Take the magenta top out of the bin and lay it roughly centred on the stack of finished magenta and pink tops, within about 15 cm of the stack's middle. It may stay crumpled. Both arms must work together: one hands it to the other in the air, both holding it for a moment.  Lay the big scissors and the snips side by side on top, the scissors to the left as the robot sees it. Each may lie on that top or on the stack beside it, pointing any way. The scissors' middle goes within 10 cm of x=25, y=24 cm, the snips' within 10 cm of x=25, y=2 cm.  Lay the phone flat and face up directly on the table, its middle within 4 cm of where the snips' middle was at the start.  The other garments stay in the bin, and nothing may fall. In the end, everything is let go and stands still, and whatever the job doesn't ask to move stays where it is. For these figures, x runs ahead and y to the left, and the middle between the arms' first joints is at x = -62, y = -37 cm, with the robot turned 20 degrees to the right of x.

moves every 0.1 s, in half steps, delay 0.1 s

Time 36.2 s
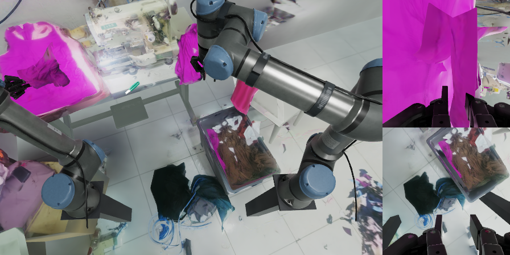C564 R524677391508600497597491477035 L307732429566537566526407527020

hold
hold
hold
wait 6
L500498500500500500516
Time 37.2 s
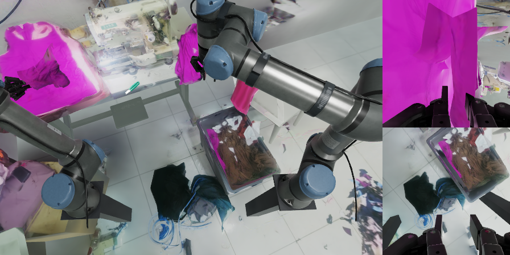C564 R524677391508600497597491477035 L307732429566537566526407527020

L500498500500500500516
L500498500500500500516
L500500500500500500507
hold
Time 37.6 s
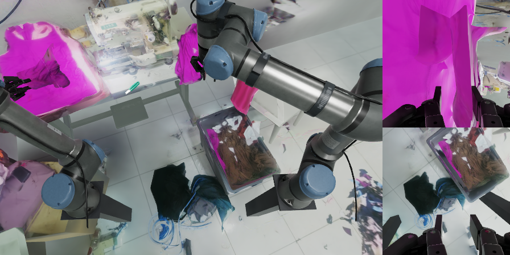C564 R524677391508600497597491477035 L307732429566537566526407527036

hold
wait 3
L487496490
L452482465
L408462430
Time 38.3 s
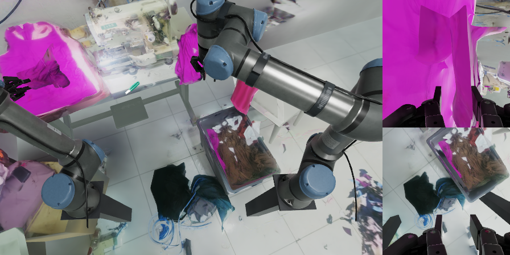C564 R524677391508600497597491477035 L306731427566537565526407527036

L384448398
L385440384
L408442393
L440456424
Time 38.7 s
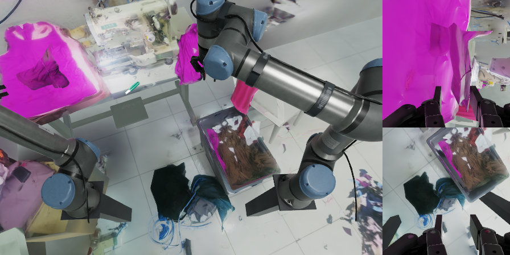C564 R524677391508600497597491477035 L287721410566537566526407527036

L473480465
L493496491
hold
hold
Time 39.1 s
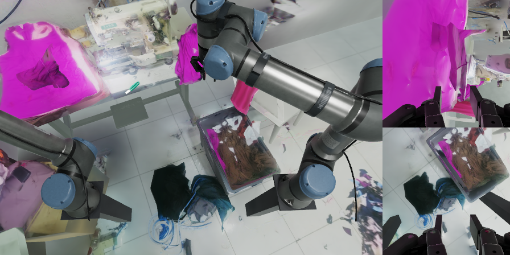C564 R524677391508600497597491477035 L281717403566537565526407527036

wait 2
L504502506498502499500
L516502519491510501500
L535500542481518503500
L552498562473528508500
L567496579466532514500
L577494592459536520500
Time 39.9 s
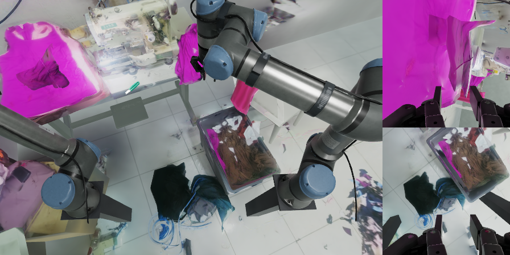C564 R524677391508600497597491477035 L288717411572547551533412534036

L588490603454536527500
L594484612454534533500
L600478621455530542500
L602470626461526549500
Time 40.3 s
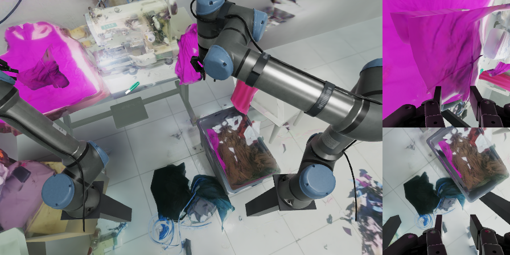C564 R524677391508600497597491477035 L304715430569570518557432547036

L607460628467520554500
L611452625477514556500
L614444622484508554500
L612440613492504551500
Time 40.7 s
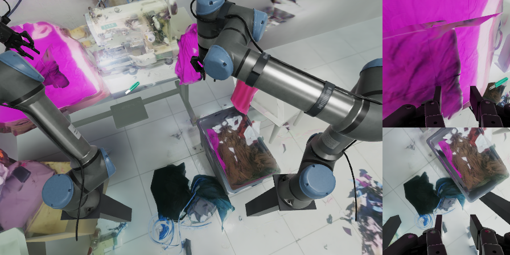C564 R524677391508600497597491477035 L324707453542591495580465549036

L604440599499502545500
L593446579502500538500
L573458558504500528500
L546474536504498517500
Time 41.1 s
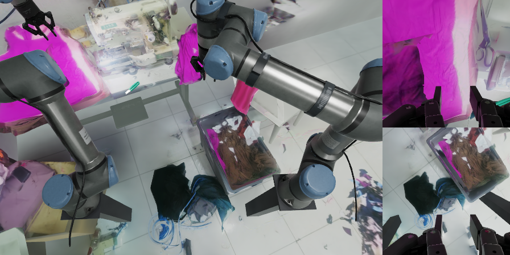C564 R524677391508600497597491477035 L343696470516599494587489548036

L519488517503500508500
L504496506
hold
hold
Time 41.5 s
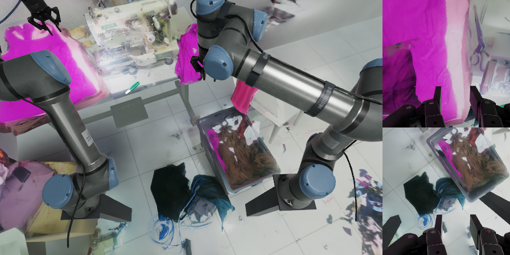C564 R524677391508600497597491477035 L347694473510599495587493548036

hold
L509532519498496499500
L538616561491490496500
L577722603483482495500
L561676577486486497500
L577702570486484498500
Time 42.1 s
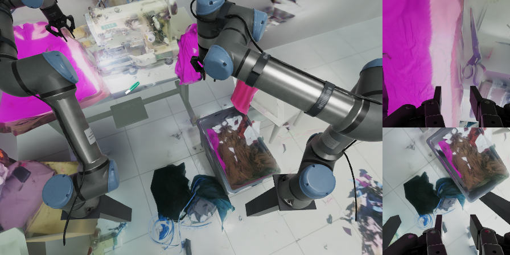C564 R524677391508600497597491477035 L355718485513599489584495554036

L584710558486484498500
L576680546487486499500
L544604520492492499500
L517538507
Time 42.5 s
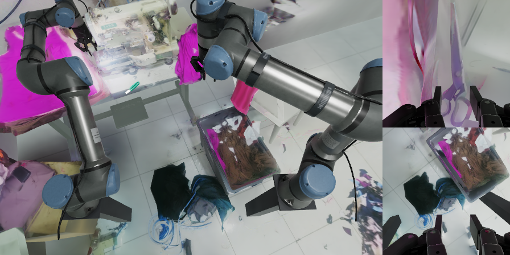C564 R524677391508600497597491477035 L367750494515597483579499562036

L513528505
hold
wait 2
L501506498500500500494
L503512497500500500494
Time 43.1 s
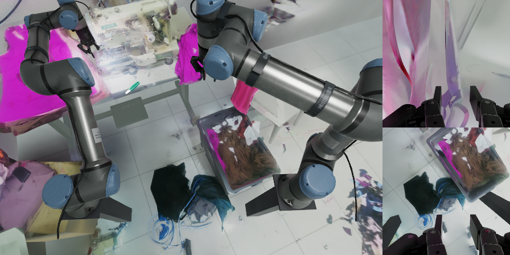C564 R524677391508600497597491477035 L369754495515597482578500563036

L503516497502500501494
L503510497
L503508499
L503508499
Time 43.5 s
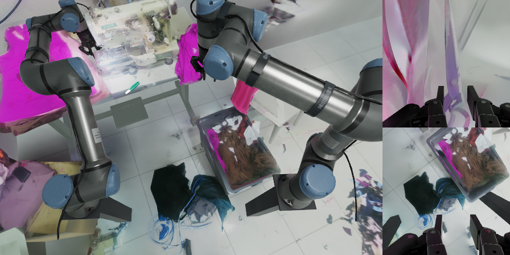C564 R524677391508600497597491477035 L370757494515597482578500563029

L503508499
L502512496
L502508496
L501506498
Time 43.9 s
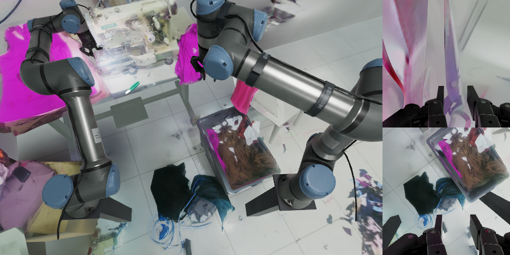C564 R524677391508600497597491477035 L370759494515597482578500563029

L501504498
L501504498
L503504499
L501504498
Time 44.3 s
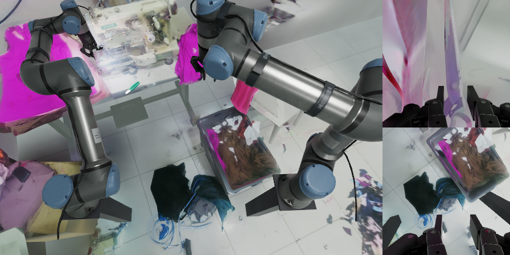C564 R524677391508600497597491477035 L370760494515597482578500563029

L501504498
L501506498
L501504498
L501504498
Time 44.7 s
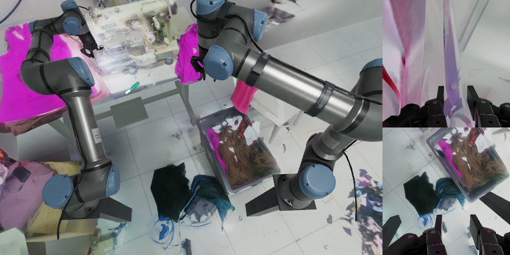C564 R524677391508600497597491477035 L371761494515597483578499563029

L501506498
L499506497
L499506497
L499506497
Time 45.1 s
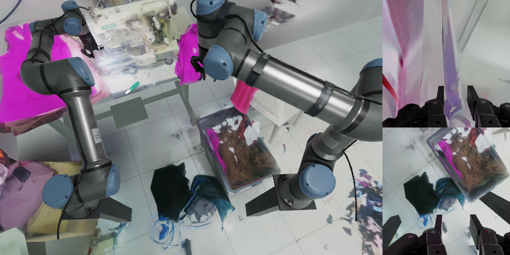C564 R524677391508600497597491477035 L371762494515597483578499563029

L499502497
hold
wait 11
L498502499499500502470
L498502499499500502470
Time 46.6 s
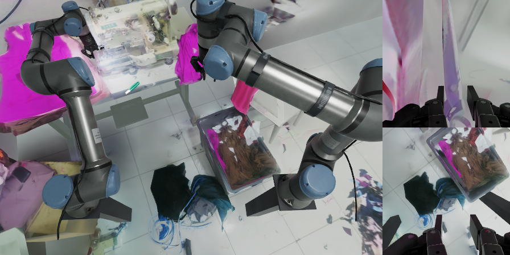C564 R524677391508600497597491477035 L371762494515597483578499563028

L498502499500500500473
L501502498498500499480
L501502498500500500480
L498500499500500500480
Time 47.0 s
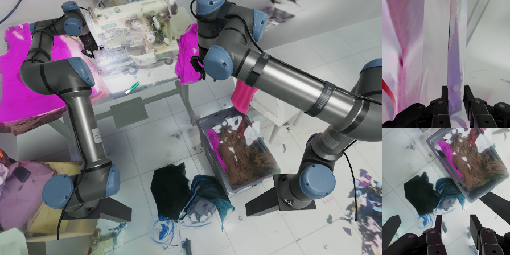C564 R524677391508600497597491477035 L371762493514597482578500563020

hold
hold
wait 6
L496484537513500501490
L485442617540502501490
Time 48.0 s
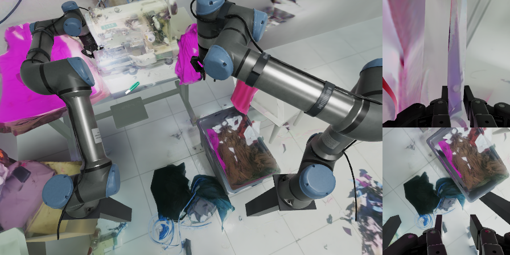C564 R524677391508600497597491477035 L371762494515597483578499563020

L474394684566504503490
L477392666559506503490
L489438584532504502490
L498484521509502499490
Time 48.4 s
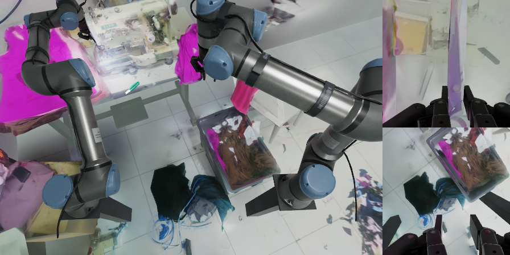C564 R524677391508600497597491477035 L367746520513598515580481557020

hold
L502492501
L502492501
L502492501
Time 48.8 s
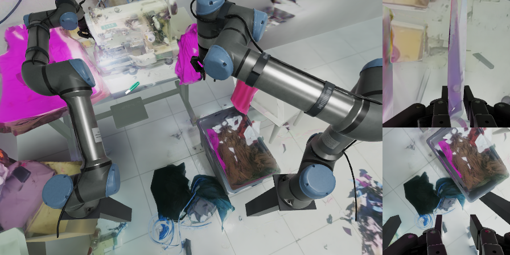C564 R524677391508600497597491477035 L367746521514598517580479557020

L502496501
hold
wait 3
L486480492499502502490
L448428470501506507490
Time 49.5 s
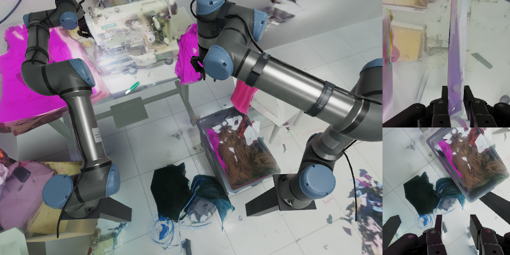C564 R524677391508600497597491477035 L367745521513598517580479556020

L395356433502516516490
L355294389502522522490
L342262349500528526490
L398344391499518517490
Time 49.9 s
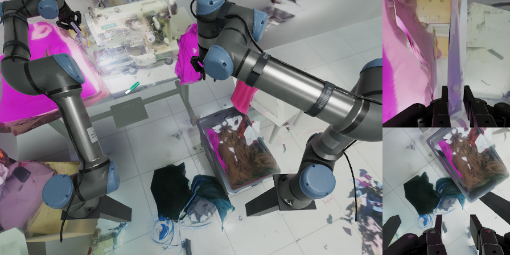C564 R524677391508600497597491477035 L348718507505598517587487547020

L406348375499520517490
L408344350496522520490
L421362366496518516490
L443388380495516513490
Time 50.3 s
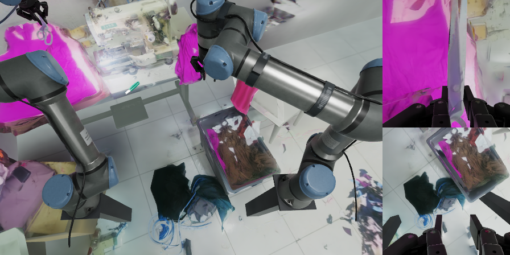C564 R524677391508600497597491477035 L329686482495599516594499535020

L458410387495514511490
L458408386495514513490
L484460450498506506490
L494494489
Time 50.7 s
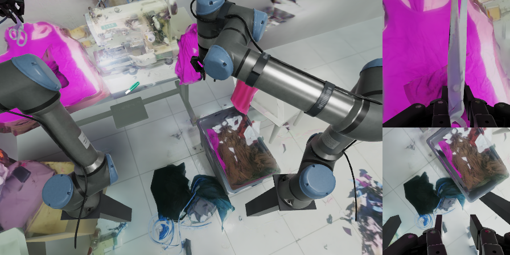C564 R524677391508600497597491477035 L322670463489598514596506527020

hold
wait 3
L463540489494496498490
L377638452484484491490
L287756391471470482490
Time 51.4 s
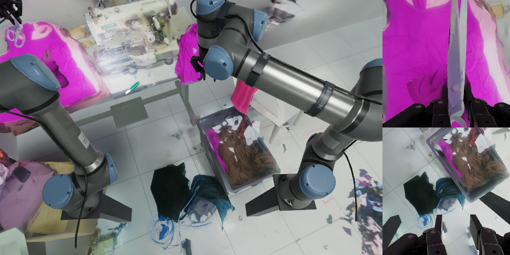C564 R524677391508600497597491477035 L317674461490599512596506528020

L337702407478478485490
L345718372477476482490
L365718350478476480490
L387688365480478481490
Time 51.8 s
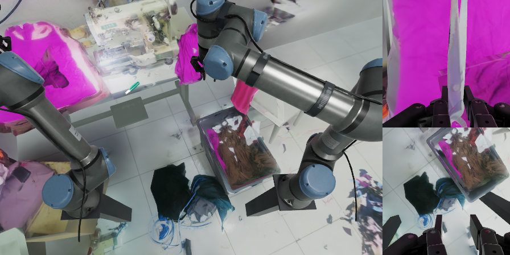C564 R524677391508600497597491477035 L286714441500600496591501543020

L446602420490488487490
L484538472498496495490
L486530477
L502504501
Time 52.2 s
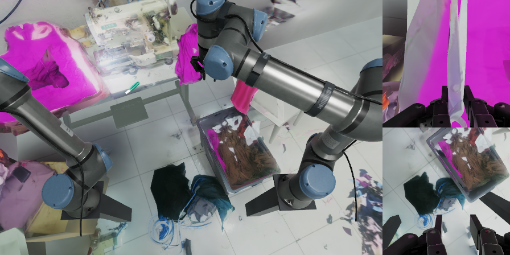C564 R524677391508600497597491477035 L274734425508599490587498550020

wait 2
L500508500
L500514500
L500516500
L500516500
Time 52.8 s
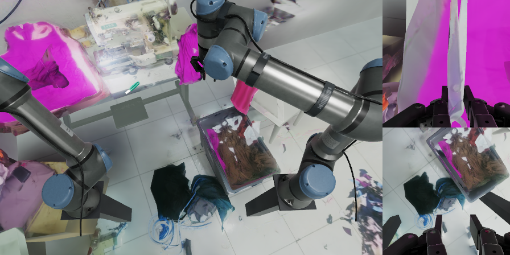C564 R524677391508600497597491477035 L274735425508599490587498550020

L500514500
L500514500
L501512498
L500512500
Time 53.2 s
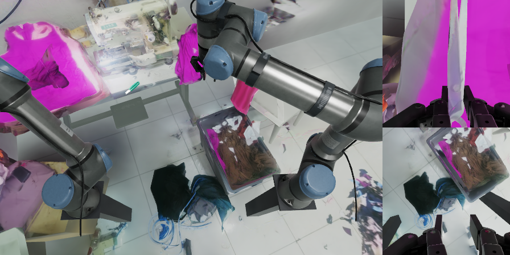C564 R524677391508600497597491477035 L274737425508599490587498550020

L500510500
L500510500
L500508500
L502508501
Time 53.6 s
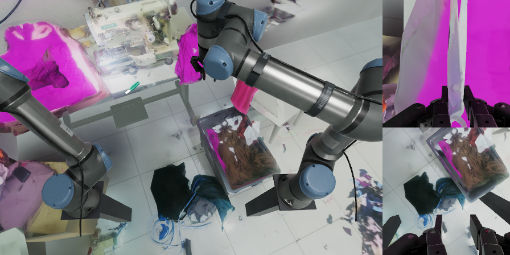C564 R524677391508600497597491477035 L274739425508599490587498550020

L500508500
L500508500497500501490
L500510500
L500508500
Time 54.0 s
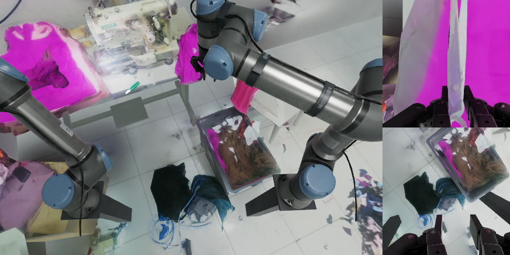C564 R524677391508600497597491477035 L274740425508599489587498550020

L500506500
L500508500
L501510498
L501510498
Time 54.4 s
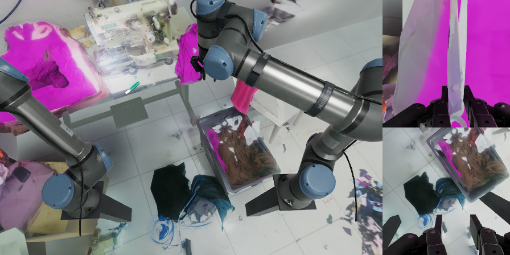C564 R524677391508600497597491477035 L274741425508599489587499550020

L501506498
L500504500
L500504500
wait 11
L500502500500500500525
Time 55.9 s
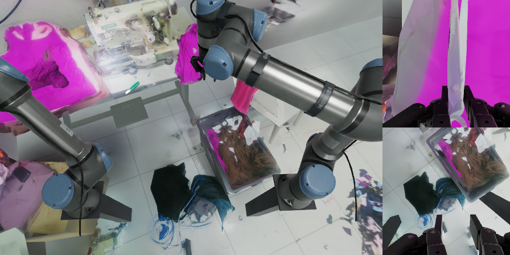C564 R524677391508600497597491477035 L274741425508599489587499550020

L500502500500500500525
L500502500500500500525
L500502500500500500514
hold
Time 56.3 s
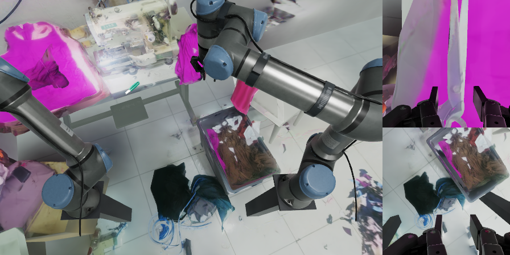C564 R524677391508600497597491477035 L274741425508599489587499550044

hold
hold
L501474492502498501500
L504412476507494503500
L512338451515488506500
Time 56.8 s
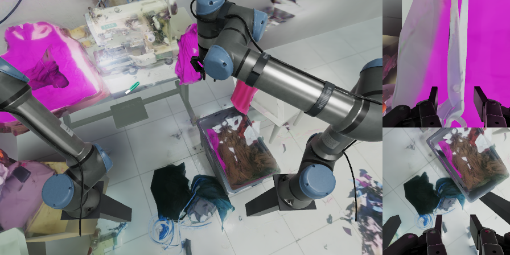C564 R524677391508600497597491477035 L275739424508599490586499550045

L523294434519484508500
L531306430519486508500
L528364449513490505500
L515436474507496503500
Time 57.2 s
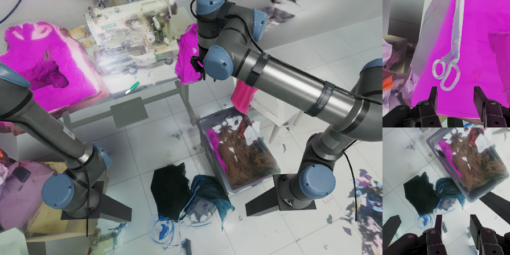C564 R524677391508600497597491477035 L279707414504600501582497557045

L505482493
hold
L500496500
L500496500
L500496500
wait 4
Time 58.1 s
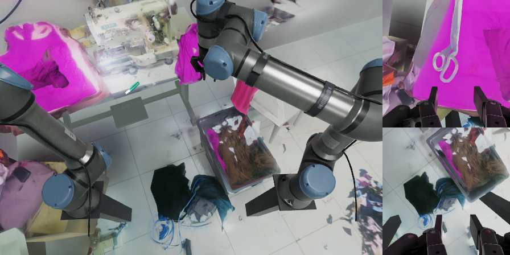C564 R524677391508600497597491477035 L280702412503600503581496558045

hold
L510502508
L542510530498500504500
L591522563497500507500
L645534590497500512500
L689542603498498514500
L730548603499498517500
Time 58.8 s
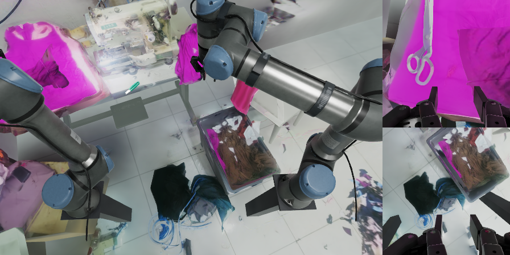C564 R524677391508600497597491477035 L298706424498600502581501558045

L761552592503498519500
L784554571507500520500
L796554543513500521500
L794550515517500518500
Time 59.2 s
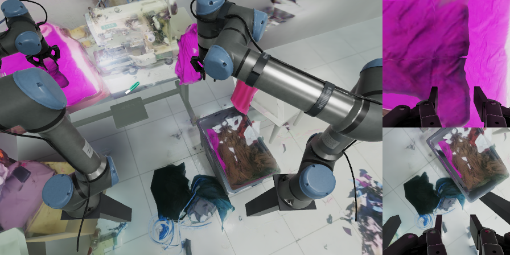C564 R524677391508600497597491477035 L347715440486599504580509559045

L781546485520498515500
L755540464520498510500
L722534448521498506500
L679526444518500503500
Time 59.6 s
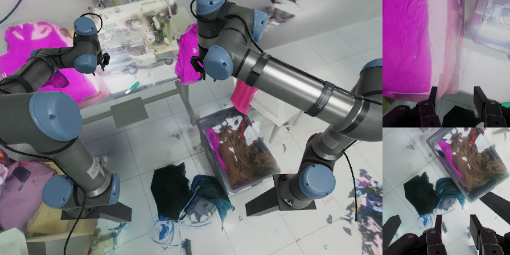C564 R524677391508600497597491477035 L397724437477596516579508561045

L631520450514500502500
L579512465508500501500
L533506483
L506502496
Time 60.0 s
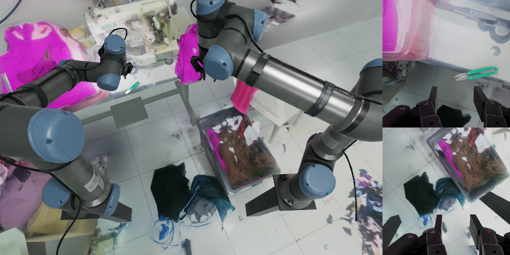C564 R524677391508600497597491477035 L419727429476594524579504561045

hold
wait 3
L506516511500496500500
L522552537500488500500
L542600567500476500500
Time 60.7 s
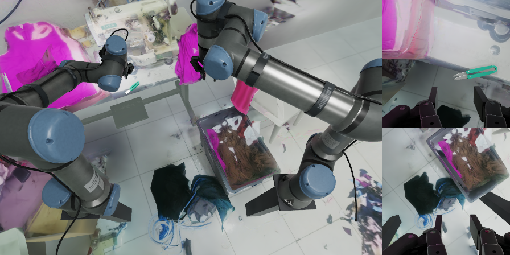C564 R524677391508600497597491477035 L420729430476594524578504563045

L554636578500470500500
L554640570500472500500
L538604544500480500500
L518552520500490500500
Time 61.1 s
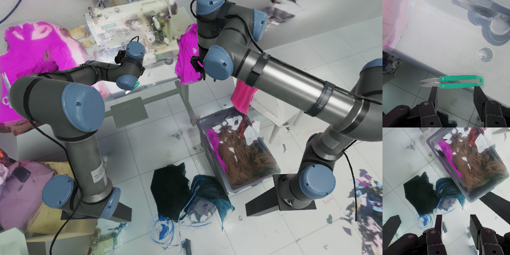C564 R524677391508600497597491477035 L429751442472594520566504575045

L505514504
hold
hold
hold
L498506504500500500539
